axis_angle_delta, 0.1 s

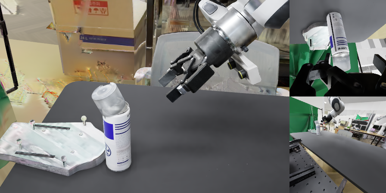R 513 322 203, -36 67 -65, -93 -33 17, 84. Camera -153 218 617, 82 18 -54, 22 -98 0

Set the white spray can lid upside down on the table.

position: 1.4 1.2 0.3; rotation: 0.80 -0.42 0.43 10.3
